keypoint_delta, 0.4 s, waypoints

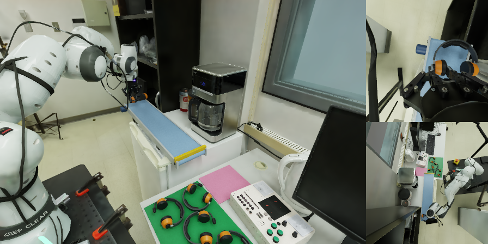R -335 454 1106, -10 99 14, 72 -2 69, 35. Camera 697, -1 50 87, 100 1 0

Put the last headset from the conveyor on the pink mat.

R609461365521499507463502466
